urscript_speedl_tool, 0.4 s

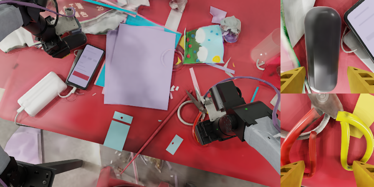R 243 711 60, 2 100 -4, 96 0 29, 68. L -258 697 355, 18 98 8, 47 -1 -88, 59. Camera 736, 1 97 25, 100 -2 0

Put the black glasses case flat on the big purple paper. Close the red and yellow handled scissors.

speedl(in_tool([0.001, -0.002, 0.012, 0.00, -0.01, -0.01]), a=5) # right
rq_move(71) # right
speedl(in_tool([-0.018, 0.029, 0.036, 0.03, -0.04, -0.26]), a=5) # left
rq_move(94) # left
